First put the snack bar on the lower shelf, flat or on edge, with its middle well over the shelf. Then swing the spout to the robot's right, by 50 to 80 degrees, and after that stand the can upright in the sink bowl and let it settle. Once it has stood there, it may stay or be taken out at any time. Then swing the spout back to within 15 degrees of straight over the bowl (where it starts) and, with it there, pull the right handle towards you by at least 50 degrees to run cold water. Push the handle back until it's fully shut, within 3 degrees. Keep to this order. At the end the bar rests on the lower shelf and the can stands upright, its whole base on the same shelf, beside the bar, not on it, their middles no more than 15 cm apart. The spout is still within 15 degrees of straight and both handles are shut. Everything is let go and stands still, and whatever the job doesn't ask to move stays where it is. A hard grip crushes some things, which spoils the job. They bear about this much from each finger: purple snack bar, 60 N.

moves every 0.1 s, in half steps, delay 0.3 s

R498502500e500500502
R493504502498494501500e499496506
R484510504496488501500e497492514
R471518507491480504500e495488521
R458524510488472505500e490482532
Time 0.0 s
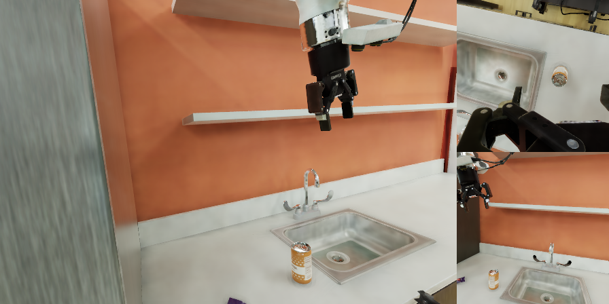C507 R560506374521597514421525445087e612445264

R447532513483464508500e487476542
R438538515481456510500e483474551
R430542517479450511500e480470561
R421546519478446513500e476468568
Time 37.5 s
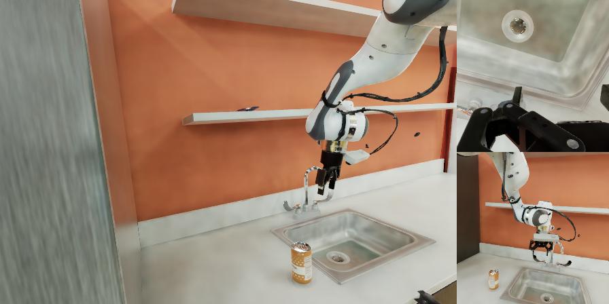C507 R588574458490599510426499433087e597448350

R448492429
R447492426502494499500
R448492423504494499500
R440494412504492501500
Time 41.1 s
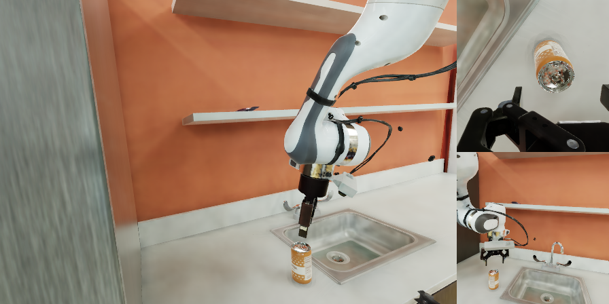C507 R549580401484599507454499411087e588436321

hold
R501504504
R501504504
R499504504
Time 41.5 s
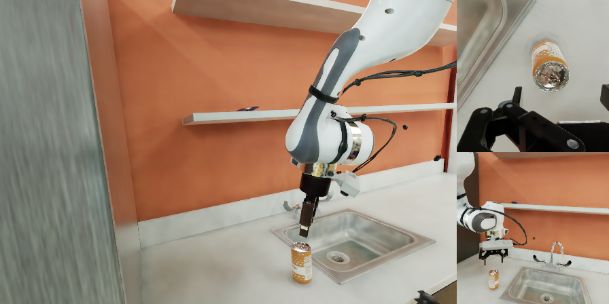C507 R550579400484598508453500412087e588435318

R499504504
R498504501
R498504501
R498504501
R498504501
R495524505
R490542508
R487562511
R484572513
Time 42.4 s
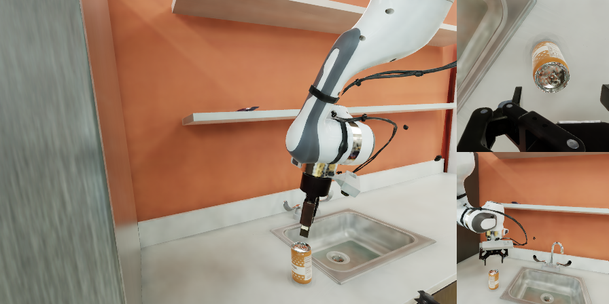C507 R550579400484598508453500412087e588435319

R484566513
R484558513
R484548513
R486540513
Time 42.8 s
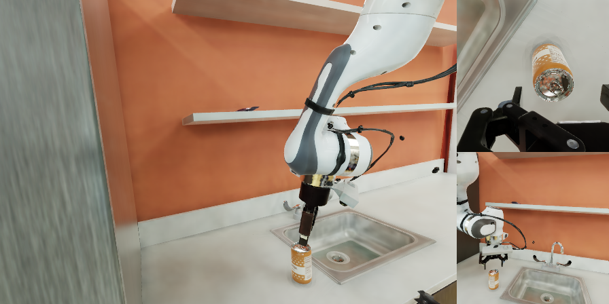C507 R549587400485598508453500412087e586437326

R487532511
R489522510
R490518508
R488516507
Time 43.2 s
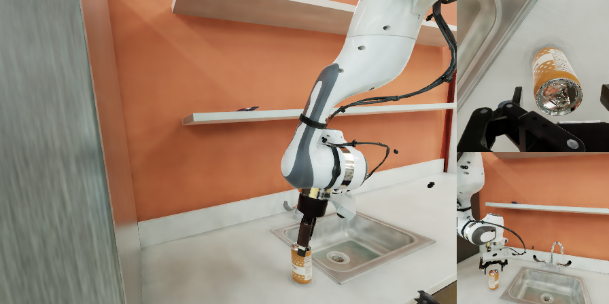C507 R548594401485599508453500412087e584440334

R488516507
R488518507
R488516505
R488512505
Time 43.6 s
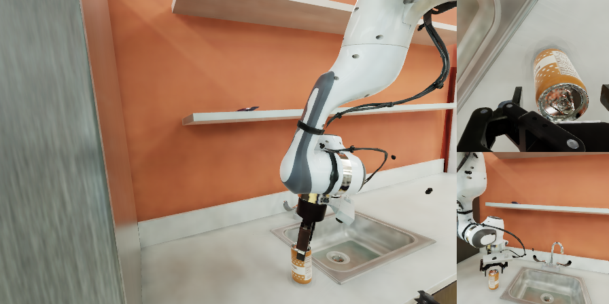C507 R548597401485599508453499412087e583442338

R490506506
R490502506
R491498504
R491498504
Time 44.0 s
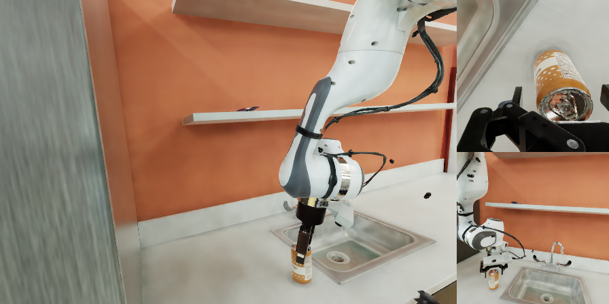C507 R547600402485599507453499412087e582444340

R491498502
R491498502
R494498500
hold
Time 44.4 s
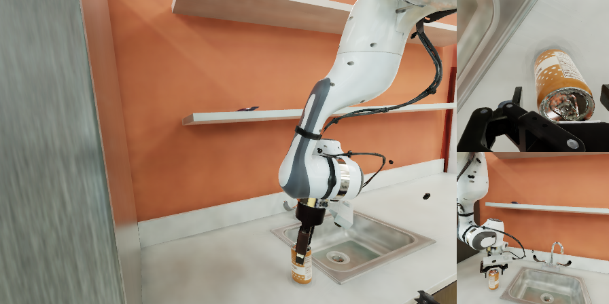C507 R547600402485599508453499412087e582444341

hold
hold
hold
R502500500500500500460
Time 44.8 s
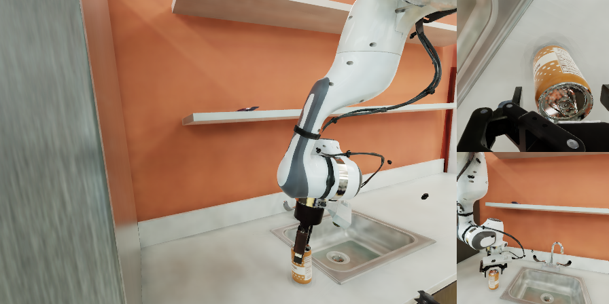C507 R546600402484598508453499412087e582444341

R502500500500500500460
R502500500500500500460
R502502500500500500460
R502502500500500500460
R502502500500500500460
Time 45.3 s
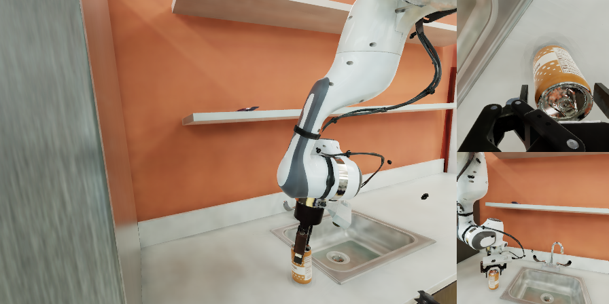C507 R546600402484598508453499412070e582444341

R502502500500500500460
R500502500500500500460
R500502500
R500502500
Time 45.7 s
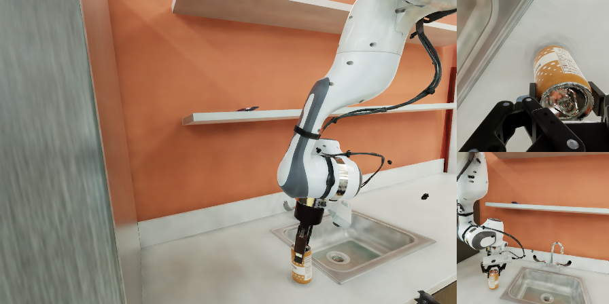C507 R546600402484598508453500412058e582444340

R500502500
R500502500
R504474501
R505448503
R519410521
R533376540500502500490
R549384558500508498490
R560406565500514498490
R564438564499520498490
R547464541496516499490
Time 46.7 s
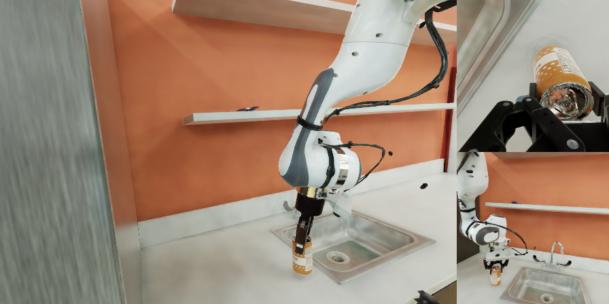C507 R549593407484598508452499412058e584441337

R544478544496518499490
R544486553496520499490
R550490564496524499490
R540492554496520499490
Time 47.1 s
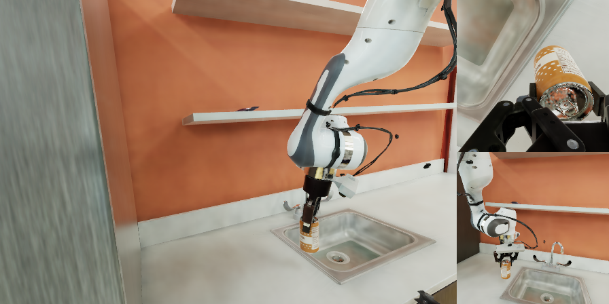C507 R558585416484598510446500416058e588439333

R543494559496520499490
R544494563496522499490
R550492571497526497490
R541490558497520497490
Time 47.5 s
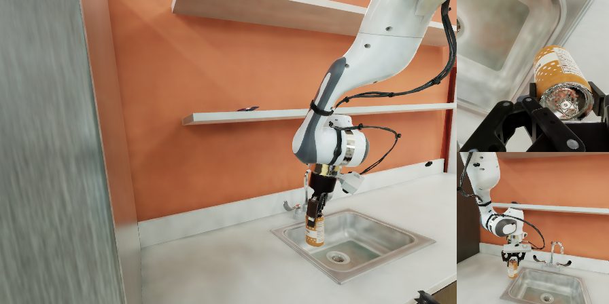C507 R565585424485598512439500421058e589441336

R542496560496520499490
R544502563496522499490
R550506571496524499490
R537502557496520499490
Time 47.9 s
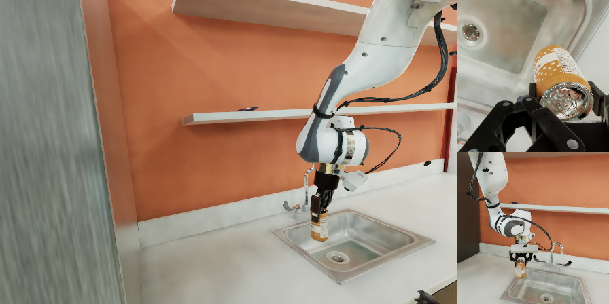C507 R572586433487598514431501427058e590443342

R530522551496518499490
R525540546496516501490
R525556546496516501490
R519542540498514500490
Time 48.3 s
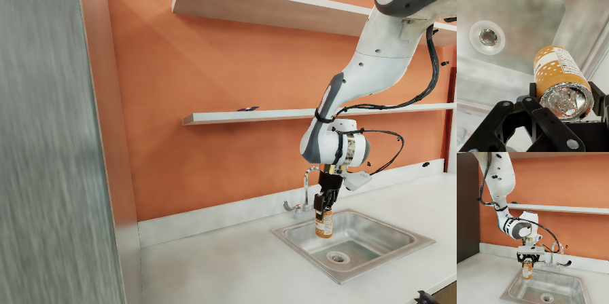C507 R580589442488598515425501434058e591447348

R512550534500510500490
R505558528502508500490
R500568525502506500490
R497552520
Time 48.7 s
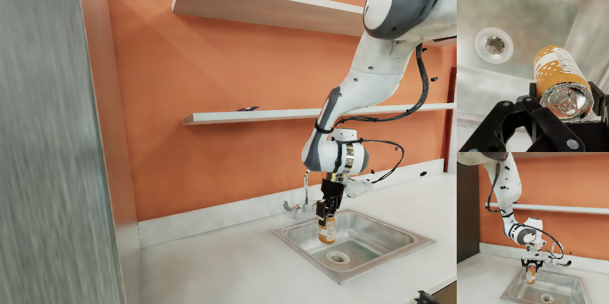C507 R584598446489599513422500438058e591453356

R497558520
R496556522
R496556522
R495538521
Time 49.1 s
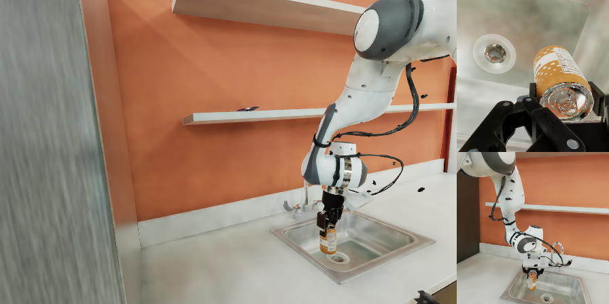C507 R585609447490599513420500440058e591461363

R495530519
R493522519
R493516519
R494514517
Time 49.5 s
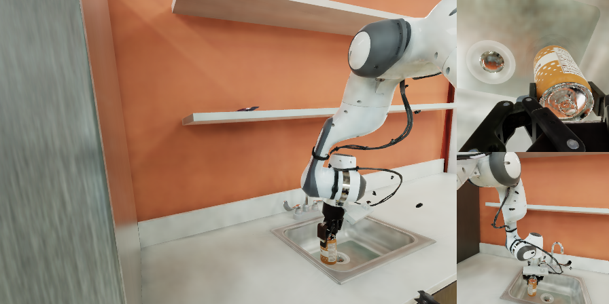C507 R586620448490599513420500440058e591468369

R494504517
R492500514
R492498514
R492498514
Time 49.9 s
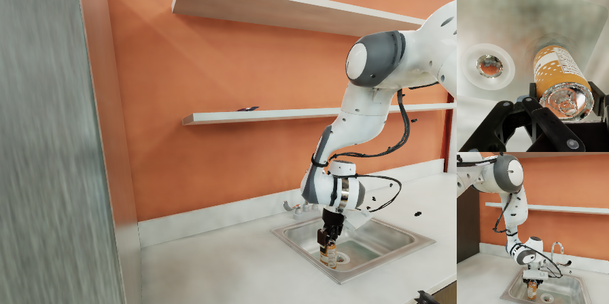C507 R586625448490599513420500440058e592472372

R492500514
R494500515
R495496513
R493496511
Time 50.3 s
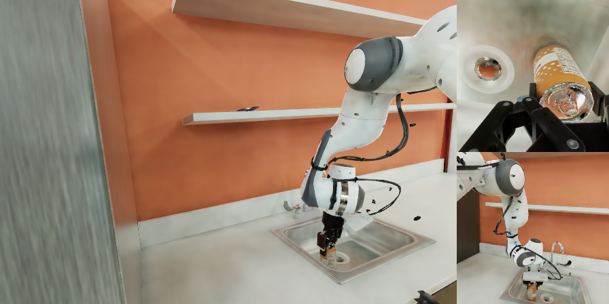C507 R586628448490599513420500440058e592474373

R494496509
R494496507
R494496507
R494496507
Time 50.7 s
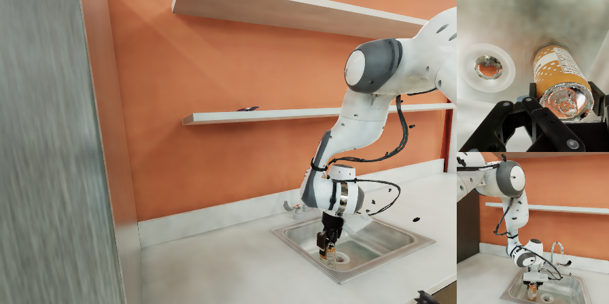C507 R586628449490599513420500440058e592475373

R494496507
R495496505
R497496503
R498496501
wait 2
